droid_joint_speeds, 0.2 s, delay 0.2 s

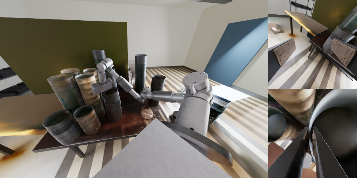R joints 156 -89 -90 -82 22 119 26, 644 -178 339, 37 2 -93, 10 -99 1, 6. L joints 132 127 -77 -136 1 28 -8, 437 431 262, 93 -2 -38, 10 -95 31, 78. Torso joints 260. Base. Head -40 32. Camera 62 -36 747, 64 -55 -54, -65 -76 1

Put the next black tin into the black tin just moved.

[-0.04, -0.07, 0.10, -0.03, -0.15, 0.00, -0.13, 1.00, 0.00, 0.00, 0.00, 0.00, 0.00, 0.00, 0.00, 0.00, 0.000, 0.000, 0.000, 0.00, 0.00, 0.00]
